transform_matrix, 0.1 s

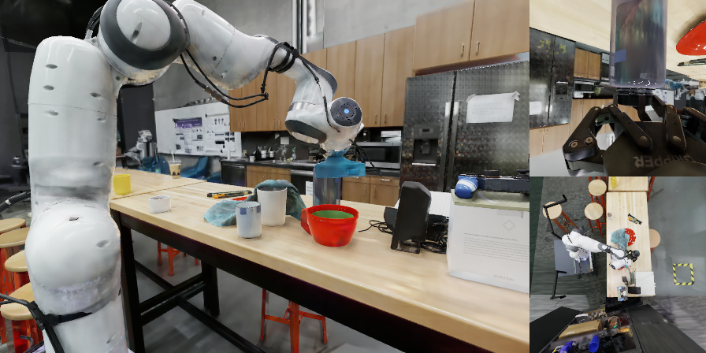R 688 -214 197, 84 37 -40, -41 91 0, 63. Camera -186 -469 288, 85 50 -16, 50 -87 -4
matrix: -0.367 -0.405 0.837 0.688 -0.167 0.914 0.369 -0.214 -0.915 -0.004 -0.403 0.197; gripper: 0.063

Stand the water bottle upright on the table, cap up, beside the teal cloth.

matrix: -0.353 -0.435 0.828 0.681 -0.173 0.900 0.399 -0.209 -0.919 -0.003 -0.393 0.197; gripper: 0.024
